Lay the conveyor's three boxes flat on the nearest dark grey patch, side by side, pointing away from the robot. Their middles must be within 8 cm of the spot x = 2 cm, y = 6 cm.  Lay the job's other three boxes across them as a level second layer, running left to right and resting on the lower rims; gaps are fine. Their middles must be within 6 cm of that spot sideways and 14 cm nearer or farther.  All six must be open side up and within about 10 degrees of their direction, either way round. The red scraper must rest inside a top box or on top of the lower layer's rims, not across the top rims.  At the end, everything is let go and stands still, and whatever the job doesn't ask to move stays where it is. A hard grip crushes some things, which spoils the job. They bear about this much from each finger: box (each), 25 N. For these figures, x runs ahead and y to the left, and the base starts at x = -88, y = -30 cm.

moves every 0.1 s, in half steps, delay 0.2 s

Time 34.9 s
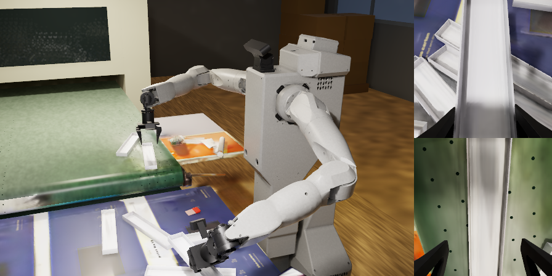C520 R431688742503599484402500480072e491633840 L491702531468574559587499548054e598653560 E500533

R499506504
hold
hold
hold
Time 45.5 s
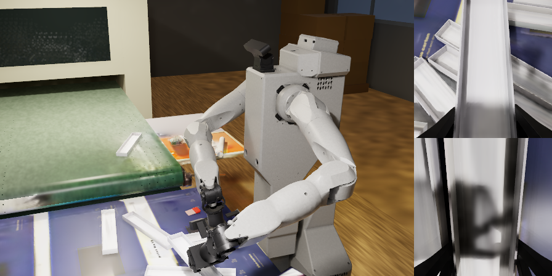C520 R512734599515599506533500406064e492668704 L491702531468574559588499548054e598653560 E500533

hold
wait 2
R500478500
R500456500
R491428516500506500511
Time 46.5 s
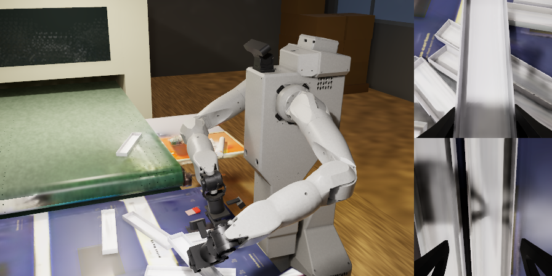C520 R510717604516599504528500404071e485663709 L491702531468574559588499548054e598653560 E500533

R450480566501520503500
R451474562499520504500
R457480564499520502500
R454482565499520502500e459468571
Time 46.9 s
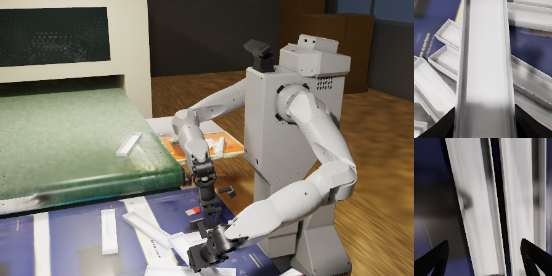C520 R503713616515599503515501401071e475658721 L491702531468574559588499548054e598653560 E500533

R456482566499520502500e461464571
R450474564499520504500
R453474561499520504500
R457480564499520502500
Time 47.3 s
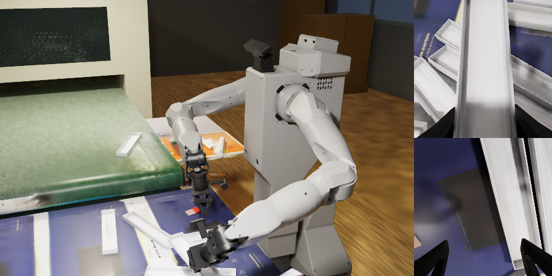C520 R495710628514599501502501400071e469654735 L491702531468574559588499548054e598653560 E500533

R458482566499520502500
R456482566501522503500e477470572
R454480565501522503500e479464573
R453472561499520504500
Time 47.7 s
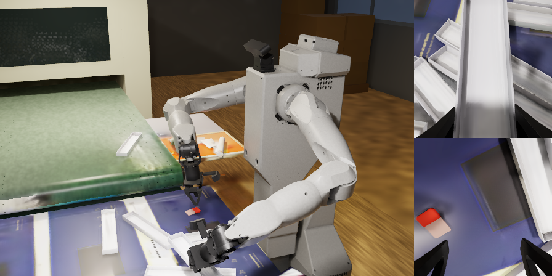C520 R488707641514599500489502401071e464651749 L491702531468574559588499548054e598653560 E500533

R455476563499520504500
R456480566499522502500
R459482564499522502500
R458482566499520502500
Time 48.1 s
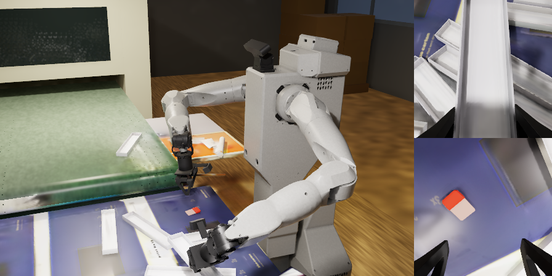C520 R480702653511599498475501403071e462647762 L491702531468574559588499548054e598653560 E500533

R458482566499520502500e498472573
R457478564499520502500e499468571
R453476563501522504500
R456482566501522503500
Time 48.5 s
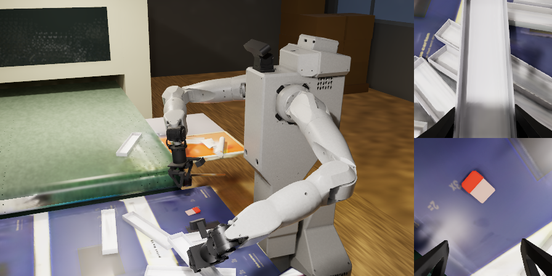C520 R473700665511599497463501407071e462644776 L491702531468574559588499548054e598653560 E500533

R458484566499520502500
R458486566499520502500
R457486568501522503500
R460484565501522503500
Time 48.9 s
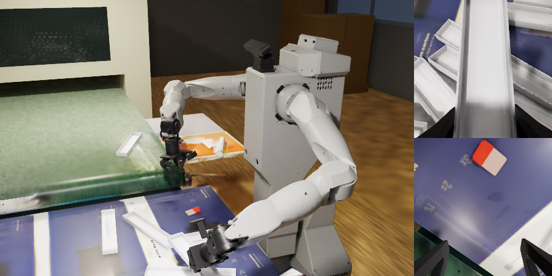C520 R465697678509600496451501413071e463640788 L491702531468574559588499548054e598653560 E500533

R459482564501522503500
R458484566499522502500
R458486566499520502500
R457488568501522503500
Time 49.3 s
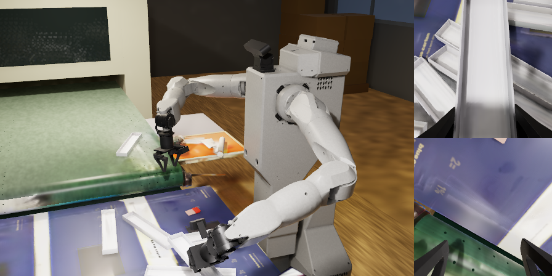C520 R457695690507600496439501421071e466639800 L491702531468574559588499548054e598653560 E500533

R457488568501522503500
R460486565501520503500
R460488567502522501500
R460488567500522500500
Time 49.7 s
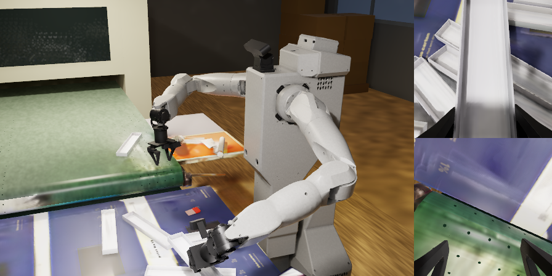C520 R449693703505600496429501430071e471637811 L491702531468574559588499548054e598653560 E500533

R458488566499522502500
R457490570501522503500e527482548
R455490570501522503500e525482546
R454488567501522503500
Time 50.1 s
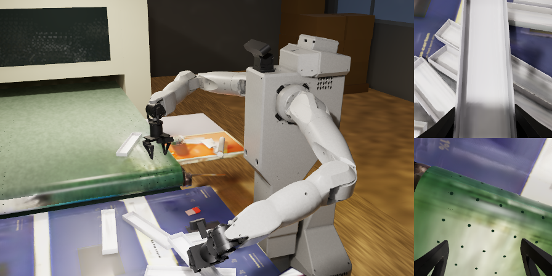C520 R443691715505600496420501440071e476635820 L491702531468574559588499548054e598653560 E500533

R455490568501522503500
R457492568501522503500
R458492566501522503500
R457490568502524501500
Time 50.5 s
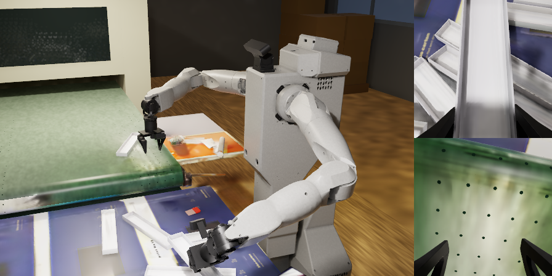C520 R435690728503600497413501451071e480633828 L491702531468574559588499548054e598653560 E500533

R457490568502522501500
R457490568501522503500
R457490568501522503500
R457490568501522503500
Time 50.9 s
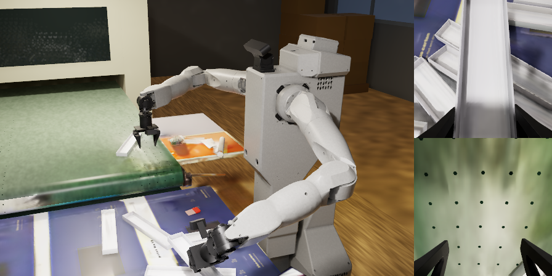C520 R427689740502600498407501464071e485632833 L491702531468574559588499548054e598653560 E500533

R457490568502522501500
R457490568502522501500
R455488568501522503500
R457490568501522503500
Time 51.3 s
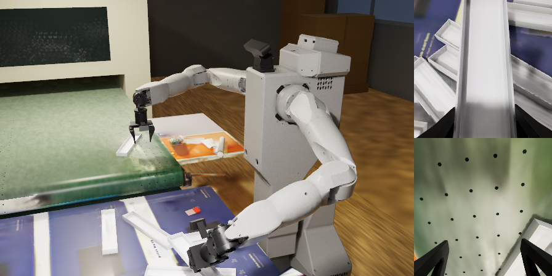C520 R420688753502600499403502477071e488631838 L491702531468574559588499548054e598653560 E500533

R459490569502522501500
R459490569502522501500
R457490568502522501500
R460494565501522503500
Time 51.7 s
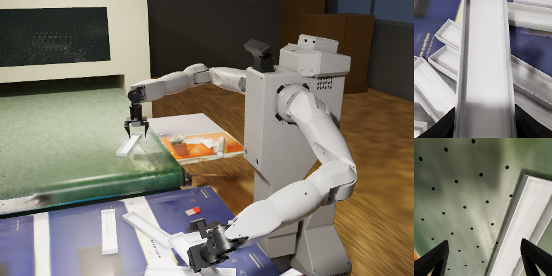C520 R412687766502600500400502491071e491630840 L491702531468574559588499548054e598653560 E500533

R465496558501520503500
R472498550502516501500
R475498540502512501500
R480496531500510500500
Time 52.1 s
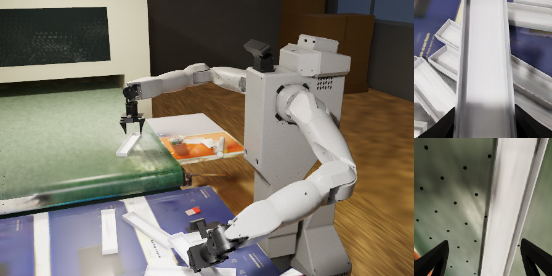C520 R406686777501600500400501503071e492630842 L491702531468574559588499548054e598653560 E500533

R487504521500508500500
R491512514
R494514511
R495514509500504500500
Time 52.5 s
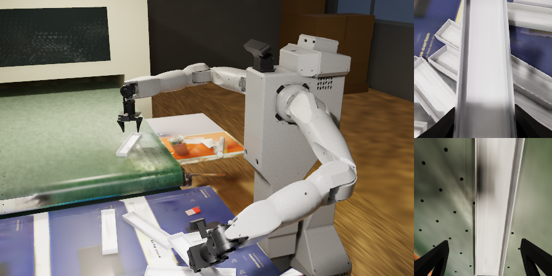C520 R402686781501600501400501508071e492630842 L491702531468574559588499548054e598653560 E500533

R494514511
R493512510
R493512508500504500500
R496508505
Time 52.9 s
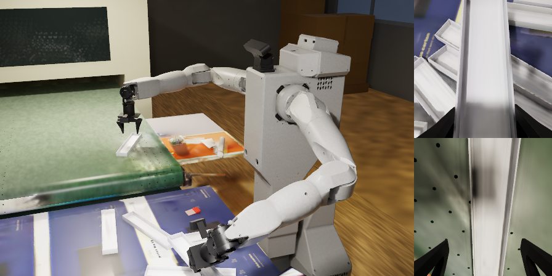C520 R402689783501600501400501510071e492631842 L491702531468574559588499548054e598653560 E500533

R499504502
hold
hold
hold
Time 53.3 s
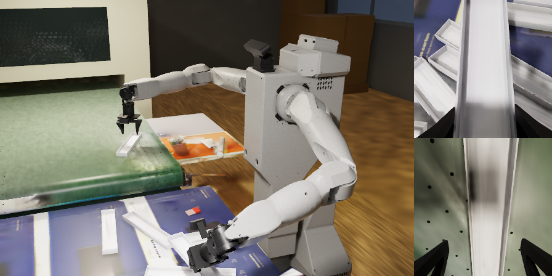C520 R401690784501600501401501511071e492631842 L491702531468574559588499548054e598653560 E500533

R496516501
R491530501
R493546502
R498550499
R501546496
R503540499
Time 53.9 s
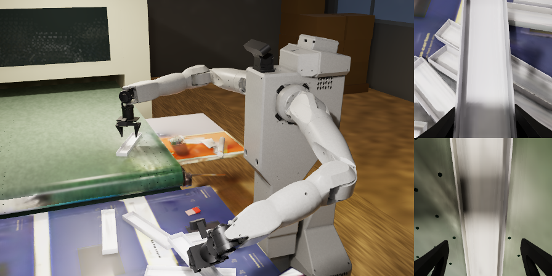C520 R400696784500600500401500512071e492633841 L491702531468574559588499548054e598653560 E500533

R500532500
R500526500
R500518500
R501512498
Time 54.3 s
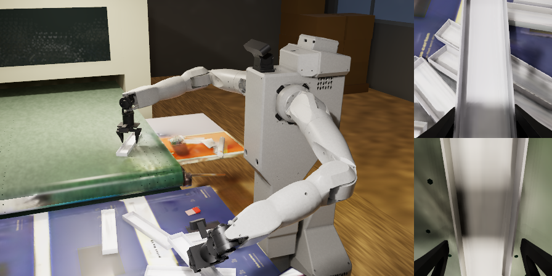C520 R400703785501600501401501512071e492635841 L491702531468574559588499548054e598653560 E500533

R499506497500498500480
R499502497500498500480
R499502497500500500489
hold
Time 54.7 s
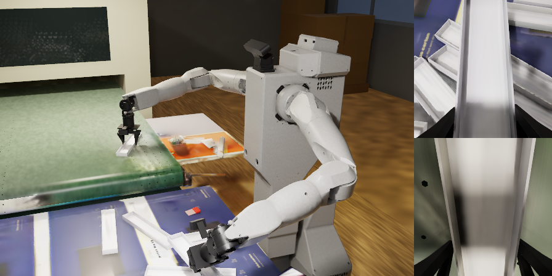C520 R400704784501600501401501512054e492636840 L491702531468574559588499548054e598653560 E500533

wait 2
R501488498
R500476500
R500462500
R497452501
R496464501
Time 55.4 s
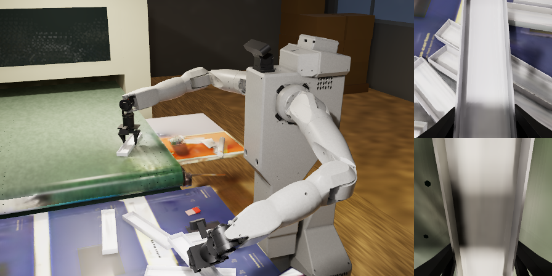C520 R401703785502600501401502512054e492635840 L491702531468574559588499548054e598653560 E500533

R496482501
R499494504
R501498504
R501498504
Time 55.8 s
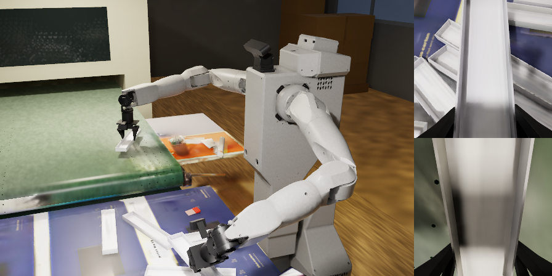C520 R399698783501600500401501511054e491634840 L491702531468574559588499548054e598653560 E500533

R500498506
R501498504
hold
hold
hold
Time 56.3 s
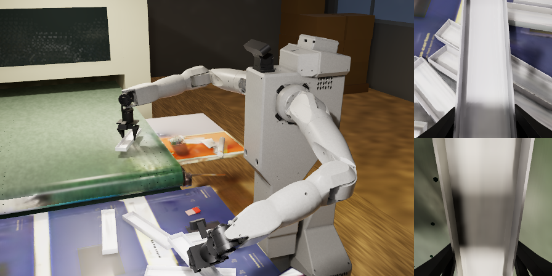C520 R399698784501600500401501512054e492633841 L491702531468574559588499548054e598653560 E500533

hold
R501480496500498500500
R505460491500496500500
R521464467499488502500
R530474445499480504500
R540488435500476500500
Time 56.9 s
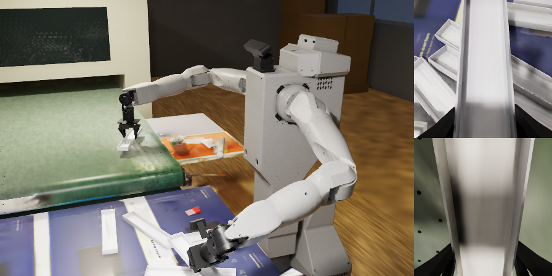C520 R402694782501600501400501509054e492633841 L491702531468574559588499548054e598653560 E500533

R539494437500476500500
R541500436500476500500
R542502434500474500500
R542502434500474500500
